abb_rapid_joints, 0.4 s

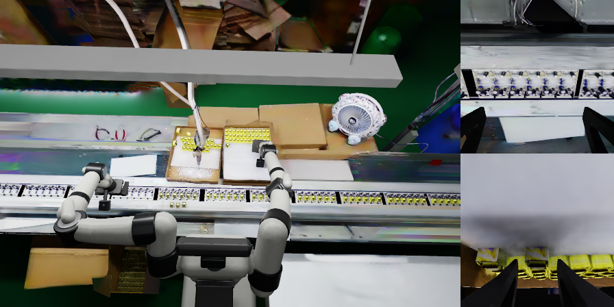R joints -45 10 -38 -35 -121 -26 -12, 646 -206 23, 61 -4 -79, 7 100 0, 36. L joints -43 84 -54 -92 -103 -61 8, 308 479 119, 0 1 -100, -1 100 1, 89. Camera -111 -29 1288, 48 -1 -88, 2 -100 2
T_ROB_R: MoveAbsJ [-45.0,10.4,-38.4,-34.8,-121.2,-26.2,-12.5], vmax, fine, tool0;
T_ROB_R: g_MoveTo 36.0;
T_ROB_L: MoveAbsJ [-43.1,84.1,-54.1,-91.7,-102.6,-61.3,7.7], vmax, fine, tool0;
T_ROB_L: g_MoveTo 89.2;

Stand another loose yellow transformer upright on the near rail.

T_ROB_R: MoveAbsJ [-45.0,10.7,-39.6,-35.1,-120.1,-25.5,-12.5], vmax, fine, tool0;
T_ROB_R: g_MoveTo 36.5;
